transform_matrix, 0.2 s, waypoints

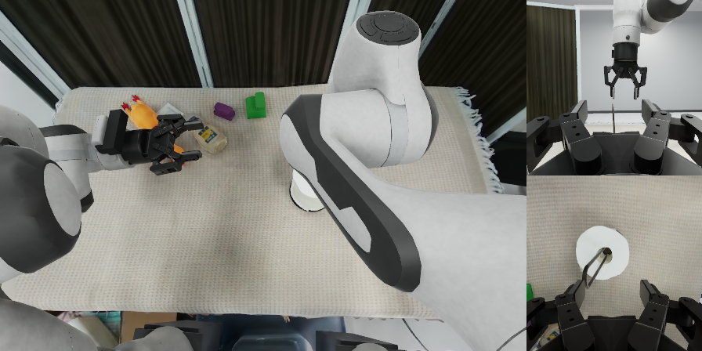R 434 -103 292, 3 2 -100, -99 -11 -3, 62. L 443 178 310, 10 -98 17, -100 -10 1, 62. Camera 123 5 866, 40 4 -91, 7 -100 -2
right matrix: 0.108 -0.994 0.031 0.434 -0.994 -0.107 0.020 -0.103 -0.016 -0.033 -0.999 0.292; gripper: 0.062
left matrix: -0.012 -0.995 0.098 0.443 0.171 -0.099 -0.980 0.178 0.985 0.005 0.172 0.310; gripper: 0.062

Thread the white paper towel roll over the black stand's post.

right matrix: 0.108 -0.994 0.031 0.435 -0.994 -0.108 0.022 -0.103 -0.018 -0.033 -0.999 0.321
left matrix: -0.012 -0.995 0.098 0.442 0.170 -0.099 -0.981 0.178 0.985 0.005 0.170 0.310
